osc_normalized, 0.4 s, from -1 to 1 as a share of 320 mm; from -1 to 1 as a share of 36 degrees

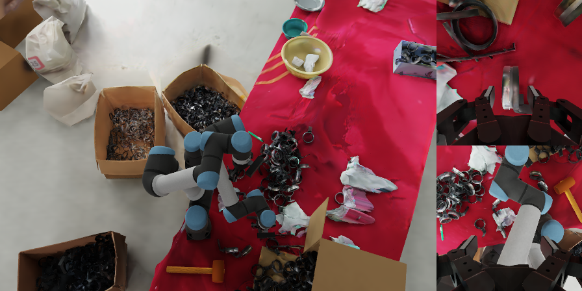R 226 -149 1321, 4 -2 -100, -66 -75 -1, 85. L 360 -268 791, 0 10 -99, -100 2 0, 46. Camera 98 -733 2726, 2 46 -89, 100 -7 -1

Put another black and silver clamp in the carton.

[0.000, 0.000, 0.000, 0.000, 0.000, 0.000, -1.00, 0.000, 0.000, -0.009, 0.000, 0.000, 0.000, 0.87]
